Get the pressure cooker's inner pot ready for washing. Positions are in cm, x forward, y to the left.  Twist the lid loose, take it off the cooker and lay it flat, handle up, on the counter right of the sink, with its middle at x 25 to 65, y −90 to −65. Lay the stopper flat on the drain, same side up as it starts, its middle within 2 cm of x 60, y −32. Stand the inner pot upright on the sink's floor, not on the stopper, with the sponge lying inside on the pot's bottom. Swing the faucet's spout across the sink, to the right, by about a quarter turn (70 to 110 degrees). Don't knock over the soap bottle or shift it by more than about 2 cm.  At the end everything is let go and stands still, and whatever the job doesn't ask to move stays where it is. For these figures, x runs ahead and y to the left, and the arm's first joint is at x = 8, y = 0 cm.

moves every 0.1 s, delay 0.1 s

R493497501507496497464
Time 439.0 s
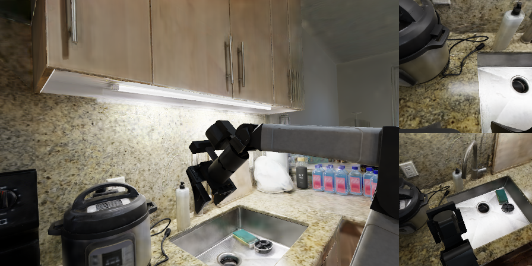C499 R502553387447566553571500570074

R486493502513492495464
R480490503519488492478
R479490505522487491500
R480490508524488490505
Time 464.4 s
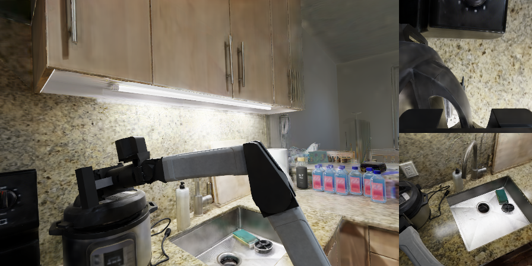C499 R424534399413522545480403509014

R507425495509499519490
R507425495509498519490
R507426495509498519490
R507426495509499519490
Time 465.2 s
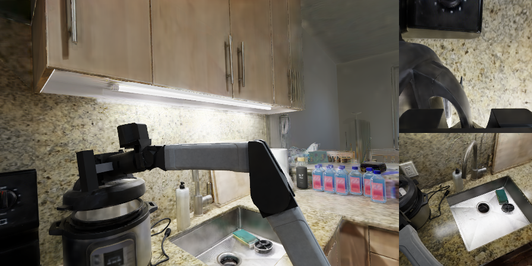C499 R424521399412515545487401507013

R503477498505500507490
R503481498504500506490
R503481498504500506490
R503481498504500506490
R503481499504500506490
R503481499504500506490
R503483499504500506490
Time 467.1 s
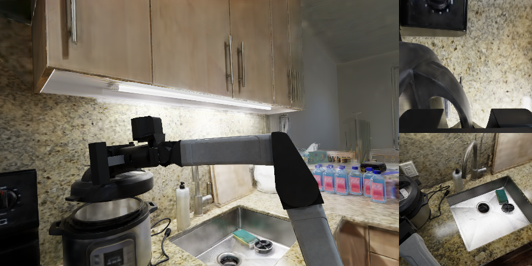C499 R434516396412509546492400504013

R551495523502514504490
R542498522501513502490
R540500522501513502490
R540502520501513501490
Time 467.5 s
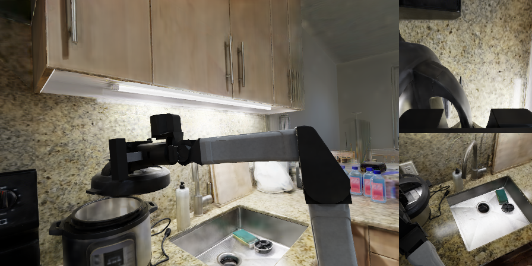C499 R447513399415505553495400503013

R544507519500513500490
R537507519500512500490
R539505520500513500490
R541505520500513500490
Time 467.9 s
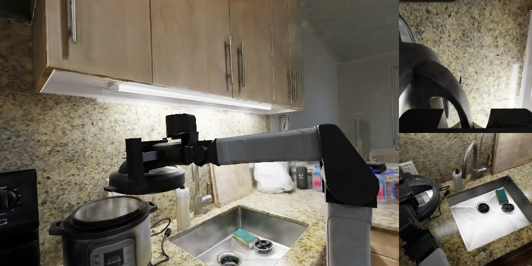C499 R459513401420504560496400502013

R545508519500513500490
R537508518500512499490
R537508519500512499490
R538509520499512499490
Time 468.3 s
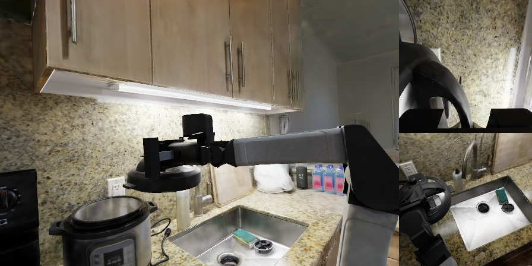C499 R472513403425502566498400501013

R543513520499513499490
R535513519498512498490
R535514520498512498490
R535515520498511498490
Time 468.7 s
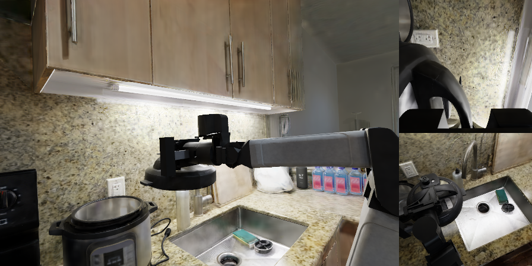C499 R485512406432500574500400500013

R541519521497512497490
R533519520497510497490
R531518521497509497490
R531520521497509497490
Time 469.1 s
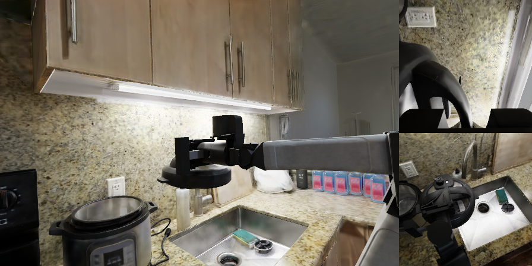C499 R497513409439499579501400499013

R536523524496510496490
R528522522496508497490
R527520522496507497490
R526521522497506497490
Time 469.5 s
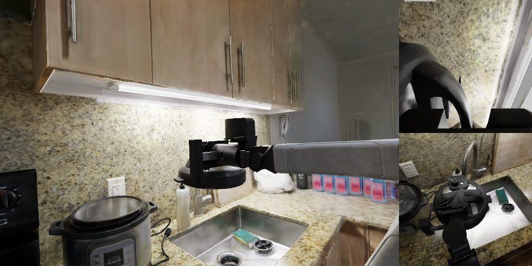C499 R511515414450499586500400499013

R530523524496506497490
R524521523496506498490
R525521524497506498490
R525520525497505498490
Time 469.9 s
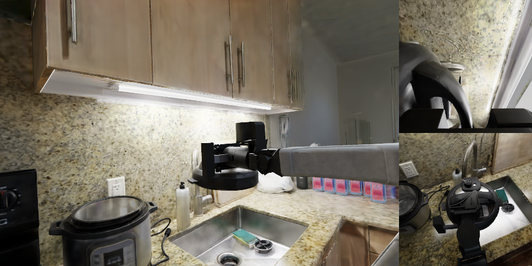C499 R521518418456500590500400500013

R529521527498505499490
R525518525498505499490
R526518526498506499490
R525518528498505499490
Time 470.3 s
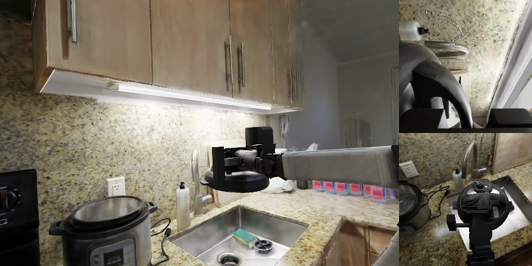C499 R532521423463501593499400501013

R528520532498505499490
R523521530498505499490
R523527535496506499490
R523532538495505499490
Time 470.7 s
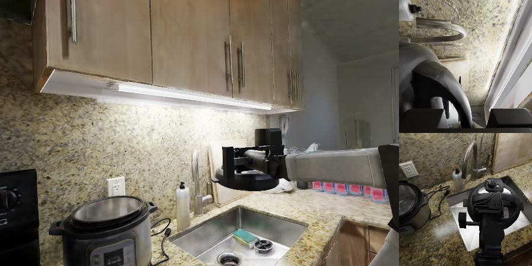C499 R542521427470498595500400498013

R526536542494505499490
R523534537494505499490
R526533537495506499490
R526531537496505500490
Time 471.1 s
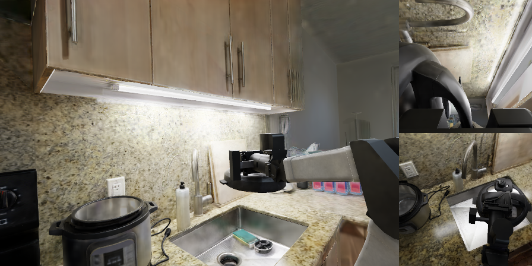C499 R551525434477499597500400499013

R531531540497506500490
R527529535496505500490
R529529535496506500490
R529526536497506500490
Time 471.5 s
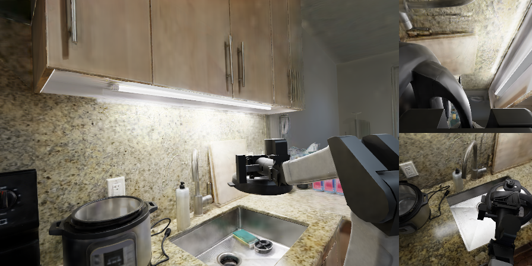C499 R561531442484501599500400501013

R533525540498506500490
R530520535499506500490
R532516535500506500490
R533508536502506500490
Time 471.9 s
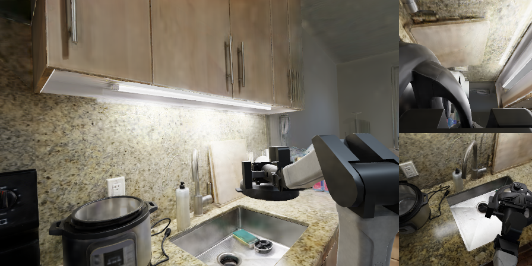C499 R569539448490505599500400505013

R536504540503507500490
R532502535504507500490
R534505534503507500490
R536510534502508500490
